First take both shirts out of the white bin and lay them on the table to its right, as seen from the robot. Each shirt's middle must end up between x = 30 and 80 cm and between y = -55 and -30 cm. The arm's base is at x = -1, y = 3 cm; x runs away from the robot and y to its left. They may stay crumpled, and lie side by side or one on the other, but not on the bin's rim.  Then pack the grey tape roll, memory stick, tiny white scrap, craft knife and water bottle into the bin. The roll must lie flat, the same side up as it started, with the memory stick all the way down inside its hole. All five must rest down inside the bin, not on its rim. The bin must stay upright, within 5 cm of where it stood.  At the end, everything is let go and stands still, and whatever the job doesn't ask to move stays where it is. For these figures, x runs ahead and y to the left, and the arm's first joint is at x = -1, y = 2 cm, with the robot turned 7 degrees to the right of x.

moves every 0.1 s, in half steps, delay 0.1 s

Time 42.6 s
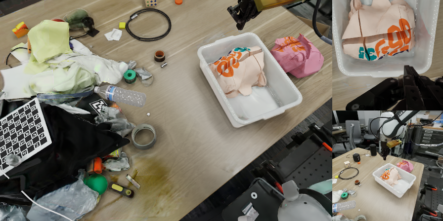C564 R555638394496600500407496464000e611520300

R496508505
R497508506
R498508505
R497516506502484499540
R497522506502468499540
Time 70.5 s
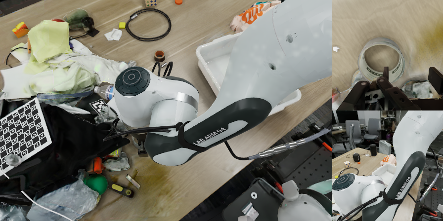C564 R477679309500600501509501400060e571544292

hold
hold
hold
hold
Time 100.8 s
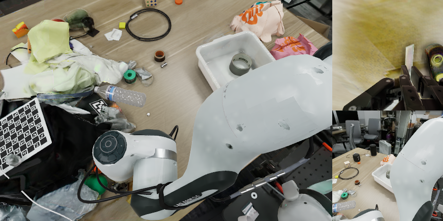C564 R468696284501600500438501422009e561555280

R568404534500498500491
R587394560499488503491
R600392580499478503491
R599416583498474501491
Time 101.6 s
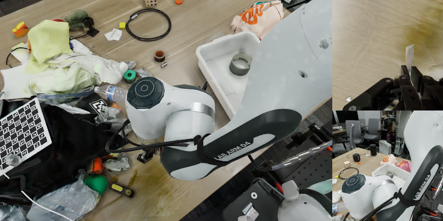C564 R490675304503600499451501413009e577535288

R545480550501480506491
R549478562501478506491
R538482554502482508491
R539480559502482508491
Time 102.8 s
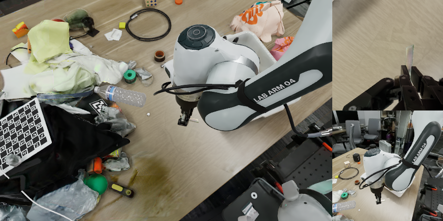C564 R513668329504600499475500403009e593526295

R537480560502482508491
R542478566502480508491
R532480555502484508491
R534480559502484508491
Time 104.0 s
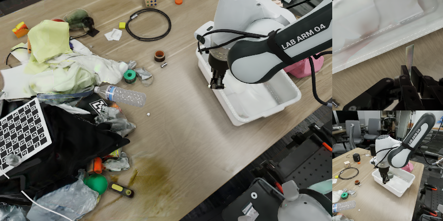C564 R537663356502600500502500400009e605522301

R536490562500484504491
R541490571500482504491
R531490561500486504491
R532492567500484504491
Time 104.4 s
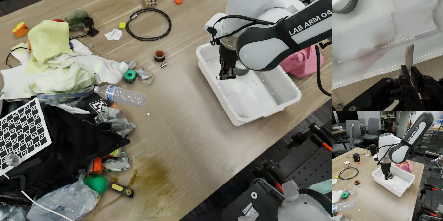C564 R545663364502600500510500401009e609522303

R532492571500482504491
R537492582500482504491
R527494572500486504491
R529496575500486504491
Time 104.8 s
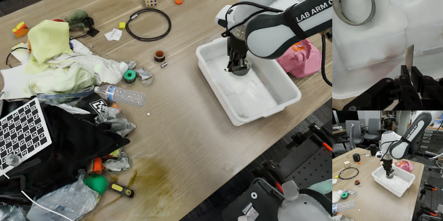C564 R553662373502600500519500402009e612522305

R529502580498484505491
R534504588498482505491
R525506580498486505491
R526518582500486504491
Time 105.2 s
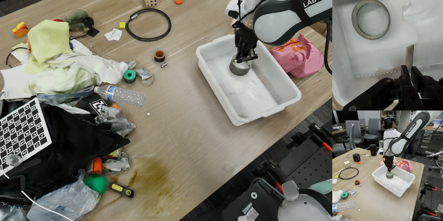C564 R561661381502600500528499404009e615523308

R526528582500484504491
R533536587500480504491
R526532577500484504491
R516546568499488503491
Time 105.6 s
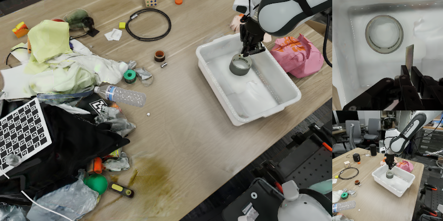C564 R568664389501600499536499407009e617526312

R506554558501492502491
R501558552501494502491
R499556548504494503491
R498550551505494502491
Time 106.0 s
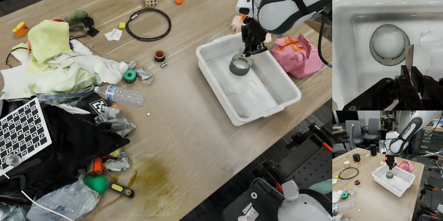C564 R571670392501600497539496408009e617529317

R496538548506496503491
R492532545508496502491
R491530541508498502491
R490530540508498502491
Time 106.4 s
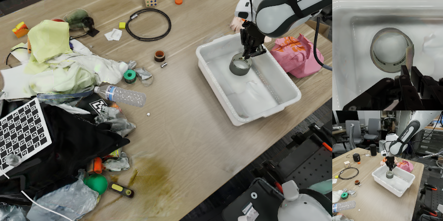C564 R572674393502600496540496409009e617532320

R490532537508498502491
R490532537508500502491
R490532537508500502491
R490526537508500502491
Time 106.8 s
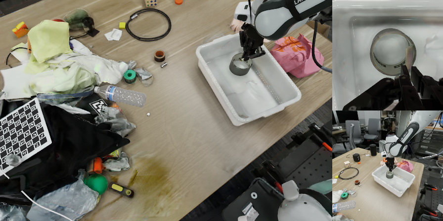C564 R572677393502600496541496409009e616534322

R489520538508500502491
R489514538508500502491
R488512536508500502491
R489512535508500502491
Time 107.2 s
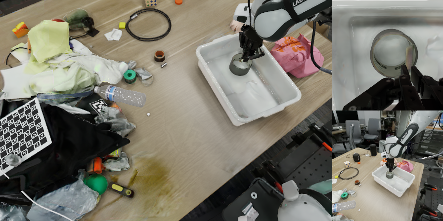C564 R572678394501600496540496409009e616535323

R489512535508500502491
R493512529508500502491
R493510520
R494506510
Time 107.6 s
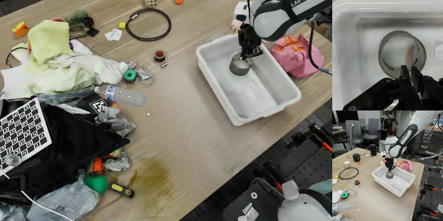C564 R571679398500600500541500409009e616536324

R496502502
hold
R501496497
R503496496
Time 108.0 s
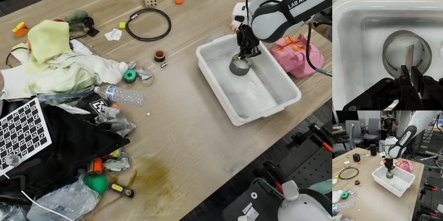C564 R570680398500600500541500409009e615537324

R503496496
R503496496
R503496496
R503496496
R503496496
R503496496
R503496496
R503496496
R503496496
R502498495
R502500495
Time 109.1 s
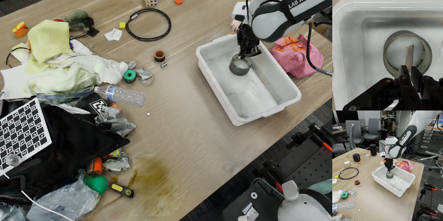C564 R570679399500600501540501409009e615537324

R502500495
hold
hold
hold
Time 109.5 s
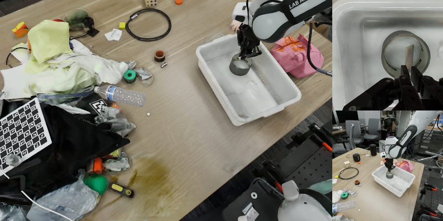C564 R571679398500600500541500409009e615537324

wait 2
R497508504
R497514506
R497522506
R497530506
R497534506
R495536507
R495532507
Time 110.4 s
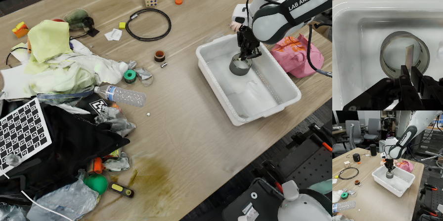C564 R571682397500600500541500409009e615537324

R495526507
R494522510
R494518510
R494518510
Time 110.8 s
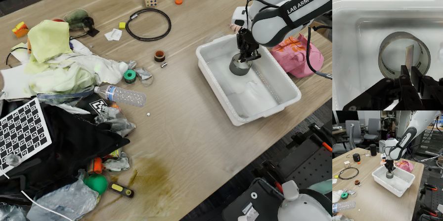C564 R571683397500600500541500409009e615538325

R494518510
R494518510
R494518510
R494518510
R496518509
R494516510
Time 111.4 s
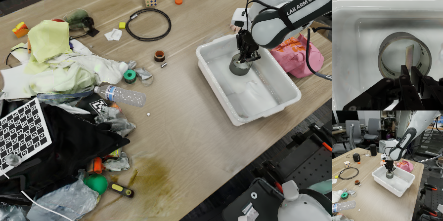C564 R571685397500600500541500409009e615539326

R496512509
R495514507
R497518506
R497524506
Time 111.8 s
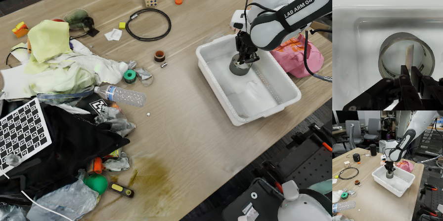C564 R571687397500600500541500409009e614541327

R497526506
R498526508
R498522508
R498520508
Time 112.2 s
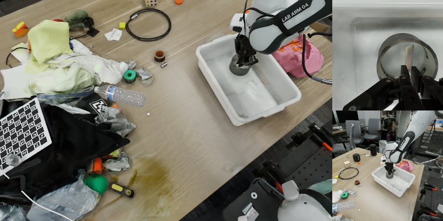C564 R571691397500600500541500409009e614543328

R497520506
R497518506
R497512506
R497506506
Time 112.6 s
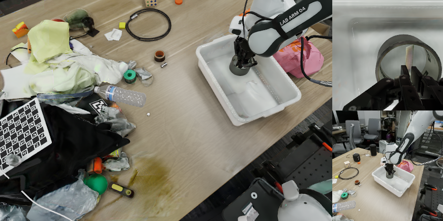C564 R571693397500600500541500409009e613544329

R498502508
R498500508
R498500505
hold
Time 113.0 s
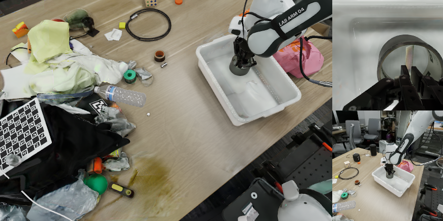C564 R571693398500600501541501409009e613545330

hold
hold
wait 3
R502500499497500499514
R502500499497500499511
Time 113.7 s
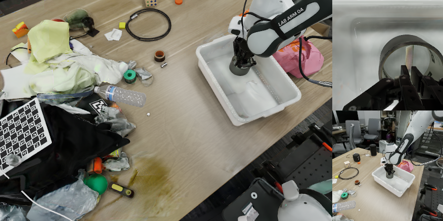C564 R571694398500600501541501409009e613545330

R502500499497500499511
hold
hold
hold
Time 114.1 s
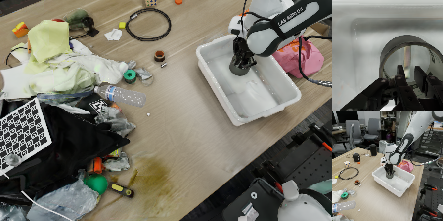C564 R571694398500600500540500409020e613545330

hold
hold
hold
hold
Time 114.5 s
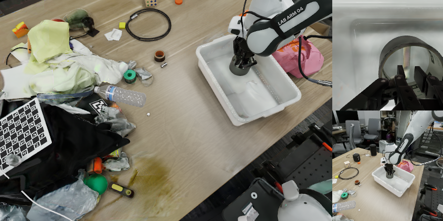C564 R571694398501600500540499409020e613544329

hold
R500462496
R501426493
R498380483
R498344471
R480340438501508502500
R466350407500516500500
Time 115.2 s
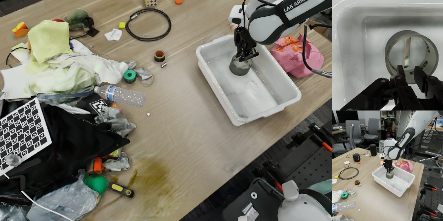C564 R567675398500600500539500408020e615535322

R455394390500520500500
R450432386500520500500
R448462392498518501500
R465480414498514501500
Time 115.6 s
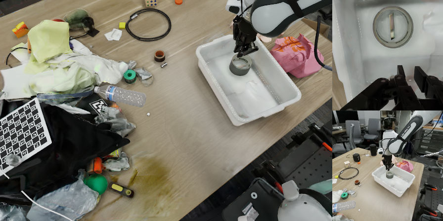C564 R559664386500600500533500405020e614527313

R465488423500516500500
R460490426500518500500
R449490418501518502500
R456488431501514502500
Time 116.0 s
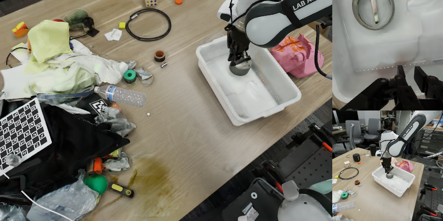C564 R552664376501600499526498403020e611525309

R455488429504514503500
R453488430504516503500
R448488424504518503500
R458490434505514504500
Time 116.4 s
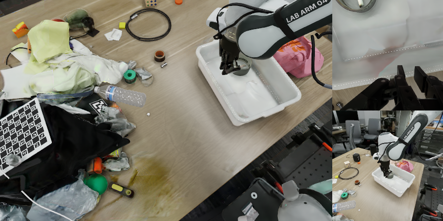C564 R542664366502600498519498402020e608524306

R455490433505514504500
R454492432505516504500
R448494426505518504500
R458494439505514504500
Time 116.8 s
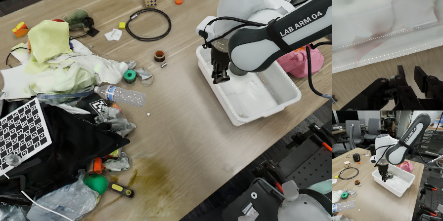C564 R535664358502600498513498401020e605524304

R457496437505514504500
R456500435505516504500
R450502429504518503500
R458502439504514503500
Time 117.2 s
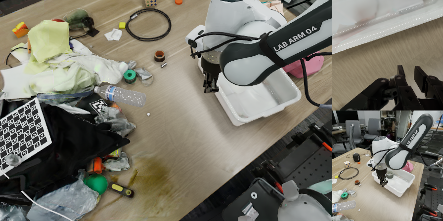C564 R527664348502600498506498400020e602524301

R455508438504514503500
R452512437504514503500
R446518434505516504500
R453516446505512504500
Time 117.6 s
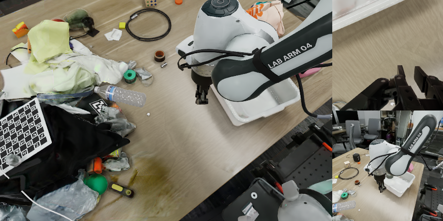C564 R520665338502600498499498400020e598524299

R450518445505512504500
R445518445504514503500
R438520440504516503500
R446518454505512504500
